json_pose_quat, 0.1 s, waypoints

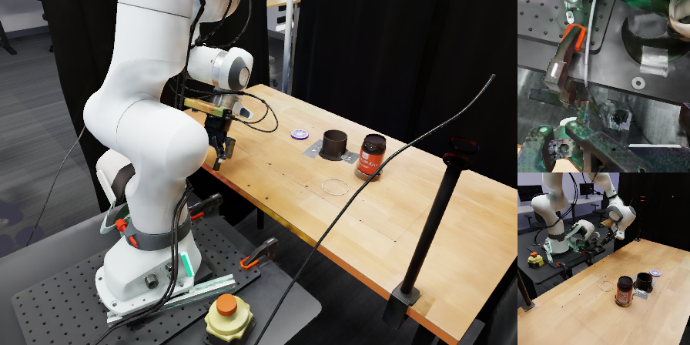R 233 237 62, -57 -19 -80, -28 96 -2, 88. Camera -192 -560 674, 50 64 -58, 78 -62 0
{"arm": {"position": [0.233, 0.237, 0.062], "rotation": [0.314, 0.132, -0.939, 0.057], "gripper": 0.088}}

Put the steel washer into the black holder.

{"arm": {"position": [0.225, 0.253, 0.058], "rotation": [0.322, 0.127, -0.938, 0.039], "gripper": 0.087}}
